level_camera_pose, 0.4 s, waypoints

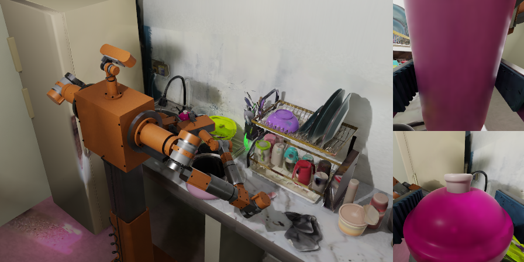R -55 999 1591, -46 4 89, 89 -2 46, 77. L -52 1073 1585, 55 -21 -81, -83 -8 -55, 67. Camera 1451, 0 56 83, 100 0 0
R486750648454504589589498546077 L487768646555479419417492445067

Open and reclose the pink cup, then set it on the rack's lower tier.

R486751648454504589589498546037 L487768646555479419417492445027
